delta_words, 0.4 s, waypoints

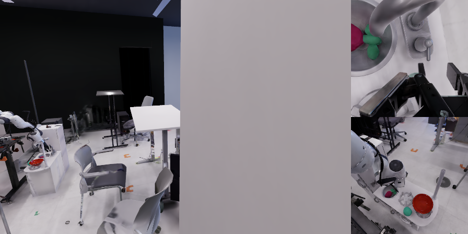R -1877 1172 2388, 21 92 33, 97 -25 9, 36. Camera 1281, 0 26 96, 100 0 0

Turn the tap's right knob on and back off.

R right 2 down 32 away 9 tipaway 0 close 1
